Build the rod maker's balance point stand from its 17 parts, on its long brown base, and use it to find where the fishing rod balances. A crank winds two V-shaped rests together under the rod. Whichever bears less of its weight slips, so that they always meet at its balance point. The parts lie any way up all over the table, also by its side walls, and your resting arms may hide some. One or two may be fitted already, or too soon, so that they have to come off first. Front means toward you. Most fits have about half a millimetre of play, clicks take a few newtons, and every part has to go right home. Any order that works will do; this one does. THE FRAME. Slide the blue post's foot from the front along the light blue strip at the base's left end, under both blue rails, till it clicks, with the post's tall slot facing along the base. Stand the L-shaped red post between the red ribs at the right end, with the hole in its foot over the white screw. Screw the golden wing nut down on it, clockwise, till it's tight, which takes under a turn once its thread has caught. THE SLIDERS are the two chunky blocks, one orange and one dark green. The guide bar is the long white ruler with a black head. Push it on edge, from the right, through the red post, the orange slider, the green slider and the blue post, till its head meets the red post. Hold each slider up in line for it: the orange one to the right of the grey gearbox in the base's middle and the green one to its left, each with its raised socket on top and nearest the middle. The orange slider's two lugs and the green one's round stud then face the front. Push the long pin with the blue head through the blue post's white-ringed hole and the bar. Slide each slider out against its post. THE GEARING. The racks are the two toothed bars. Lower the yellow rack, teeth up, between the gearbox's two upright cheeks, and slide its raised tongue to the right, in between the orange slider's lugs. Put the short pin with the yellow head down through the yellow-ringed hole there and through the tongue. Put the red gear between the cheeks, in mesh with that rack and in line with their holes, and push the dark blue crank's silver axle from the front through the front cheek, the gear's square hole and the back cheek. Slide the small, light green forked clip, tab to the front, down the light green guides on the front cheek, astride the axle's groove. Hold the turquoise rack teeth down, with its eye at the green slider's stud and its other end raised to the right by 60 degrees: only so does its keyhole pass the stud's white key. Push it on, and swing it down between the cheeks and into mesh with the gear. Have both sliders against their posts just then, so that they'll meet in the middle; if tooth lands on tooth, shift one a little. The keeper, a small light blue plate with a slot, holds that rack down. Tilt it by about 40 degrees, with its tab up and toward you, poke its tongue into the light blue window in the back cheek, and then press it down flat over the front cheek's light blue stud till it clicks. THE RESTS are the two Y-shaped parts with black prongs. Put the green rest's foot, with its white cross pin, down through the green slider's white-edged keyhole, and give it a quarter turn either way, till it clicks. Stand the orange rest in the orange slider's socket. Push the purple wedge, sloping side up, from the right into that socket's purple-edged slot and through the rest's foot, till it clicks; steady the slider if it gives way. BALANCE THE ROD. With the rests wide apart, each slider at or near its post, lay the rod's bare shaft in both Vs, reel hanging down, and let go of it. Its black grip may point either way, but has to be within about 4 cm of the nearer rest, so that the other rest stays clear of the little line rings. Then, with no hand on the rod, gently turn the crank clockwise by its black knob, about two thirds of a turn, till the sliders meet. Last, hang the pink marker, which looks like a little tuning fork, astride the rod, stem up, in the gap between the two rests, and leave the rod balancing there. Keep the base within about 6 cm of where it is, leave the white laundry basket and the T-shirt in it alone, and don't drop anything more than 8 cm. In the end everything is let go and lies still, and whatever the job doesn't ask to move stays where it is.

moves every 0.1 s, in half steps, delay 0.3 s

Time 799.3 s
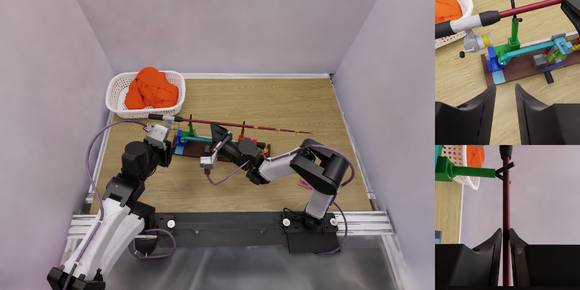C561 R494688375422498562494401489010 L460688354537533587592501460026

R502502496
R503502498502500506491
R503506498
R503510498
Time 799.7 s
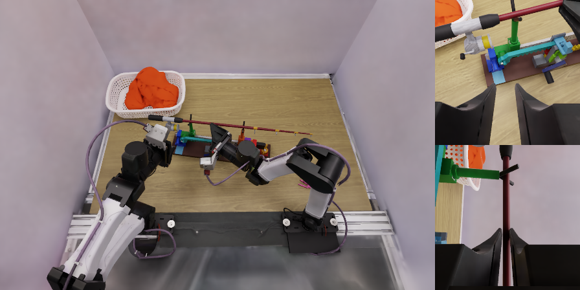C561 R494689375421498562494401489010 L460688354537533587592501460026

R503508498
R503506498
R503506498
R503506498
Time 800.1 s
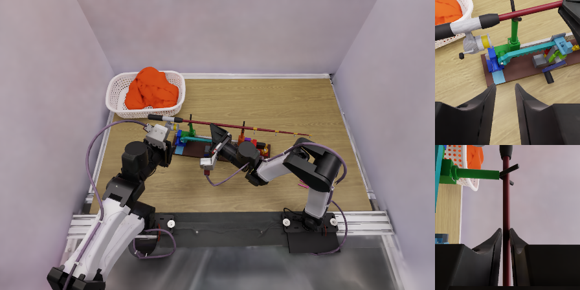C561 R494690375421495562496401488010 L460688354537533587592501460026

R503506498
R503506498
R502506499
R502506499
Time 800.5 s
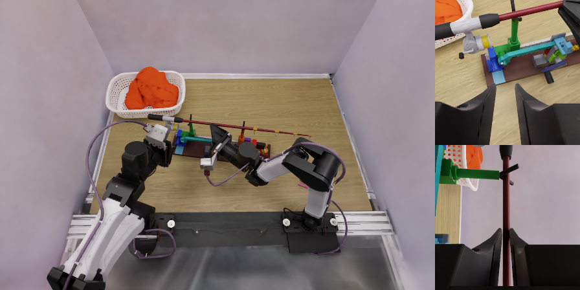C561 R494690375421495562497401487010 L460688354537533587592501460026

R500504500
R500504500
R500504500
R500504500
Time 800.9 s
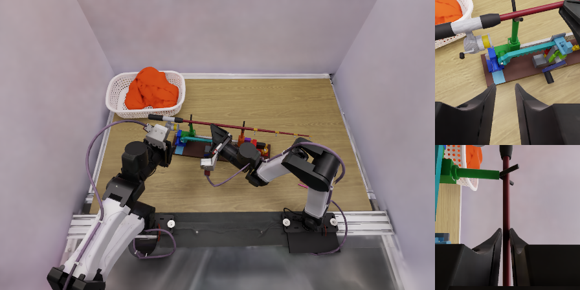C561 R494690375421494562497401487010 L460688354537533587592501460026

R500504500
hold
R500504500
hold
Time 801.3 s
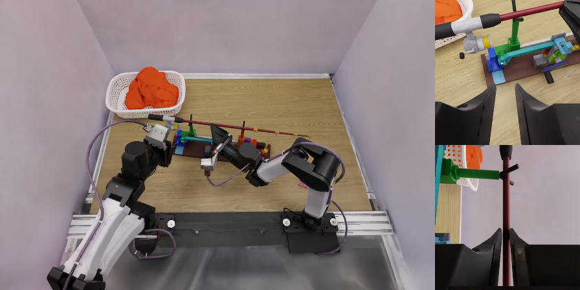C561 R494690375421494562497401488010 L460688354537533587592501460026

hold
R500504500499500498519
R500504500499500498519
R500504500499500498517
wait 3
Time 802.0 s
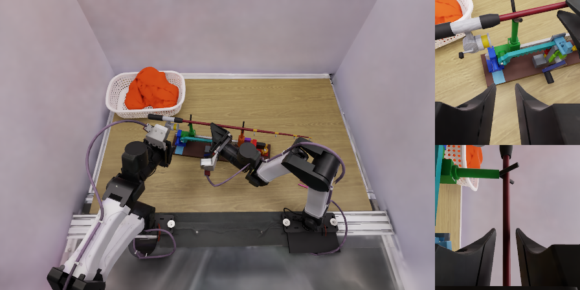C561 R494690375421494562497401488027 L460688354537533587592501460026

hold
hold
hold
hold
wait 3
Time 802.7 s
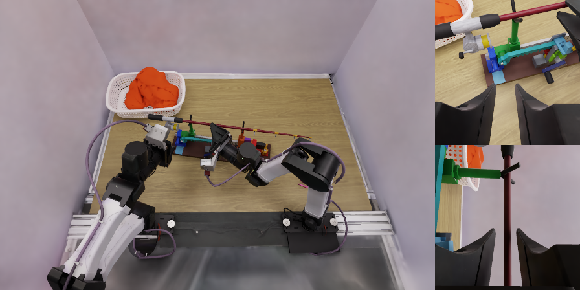C561 R494690375421495562497401488027 L460688354537533587592501460026

hold
R508498487 L500500500500500500505
R516500474 L500500500500500500505
R524496458
R531486451
R541480447494504499500
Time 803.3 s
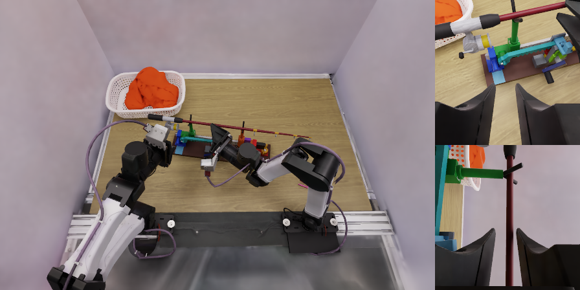C561 R495692374421496561496401489028 L460688354537533587592501460029

R548470444487506495500
R556470448471510491500
R559486455460512485500
R561518469448516478500
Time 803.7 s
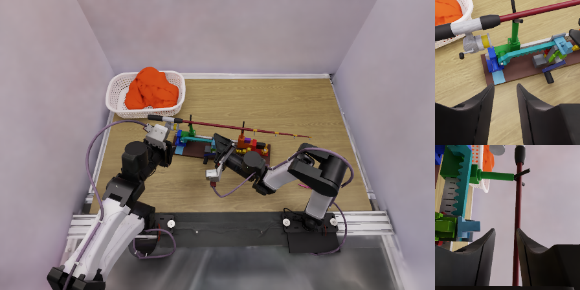C561 R499693363419502559492401492028 L460688354537533587592501460031

R562550473439518472500
R560564477435520470500
R558550478435522475500
R559534483437526481500
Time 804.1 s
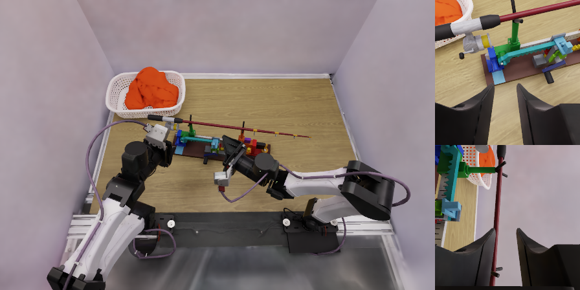C561 R508686355421513560491401510028 L460688354537533587592501460031

R560528481440528484500
R563526482442532487500
R565526481443534489500
R566520482445536492500
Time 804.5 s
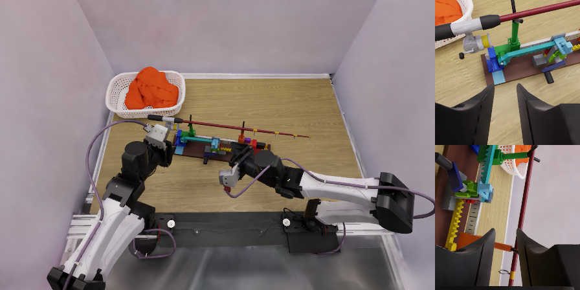C561 R515690352428537559486409539028 L460688354537533587592501460031

R564512484448538496500
R565508488450542499500 L507512500493498497500
R565506488451544500500 L514524502489496495500
R566504492452546502500 L534542500477488495500
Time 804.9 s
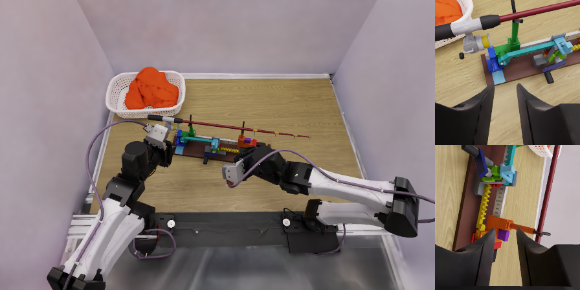C561 R521693348436553556488422561028 L460688354537533587592501460031

R565502491455546502500 L549560500467482494500
R558500488458544503500 L561566496465474496500
R552500487461540503500 L558558495470466499500
R542500490468534503500 L545536498482462498500
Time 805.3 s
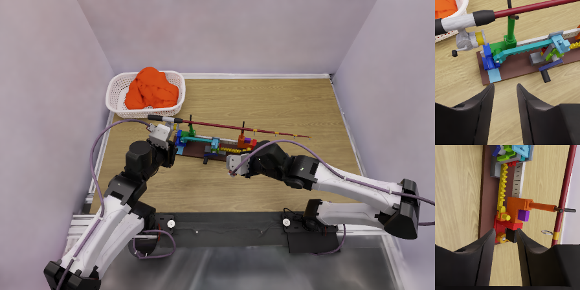C561 R530694345448567553504440580028 L466693353538540583591497460031

R539500492471534504500 L545526498492462499500
R536500492472532505500 L544528496500460500500
R535498494473532504500 L548528495506464501500
R538496495472538505500 L553534502513468501500
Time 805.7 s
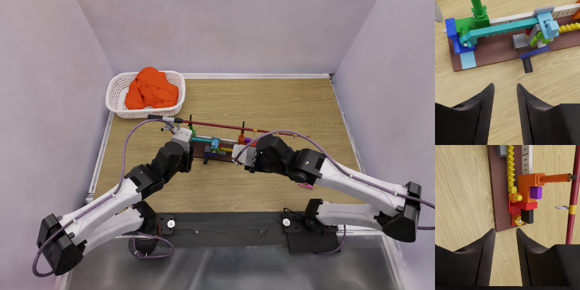C561 R537695343456574550519453586028 L477704350530556577594496467031

R540496494470542506500 L549536514519468499500
R531496495476532505500 L533520518519474496500
R534496493475536506500 L519514526517480493500
R536496492475538506500 L506508533515484490500
